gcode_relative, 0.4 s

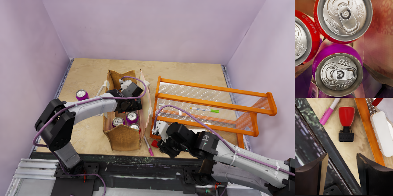R 104 -116 113, 29 49 -82, 87 -49 2, 45. L 320 75 87, 57 0 -82, 19 -97 12, 74. Camera -127 -15 860, 55 0 -83, 4 -100 2

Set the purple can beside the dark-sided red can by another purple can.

T1 G91 G1 X0.0 Y0.0 Z0.0 A0.0 B0.0 C0.0 S44.8
T2 G91 G1 X-0.2 Y0.4 Z-0.3 A0.0 B0.0 C0.0 S74.1
